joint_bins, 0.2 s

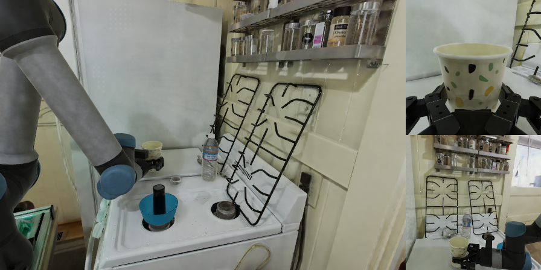R joints -191 -73 138 -55 31 -188, 459 264 95, 66 74 -9, 75 -67 -1, 70. Camera 234 -558 478, 47 83 -31, 88 -48 5

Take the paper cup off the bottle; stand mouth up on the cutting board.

128 130 128 126 128 128 214
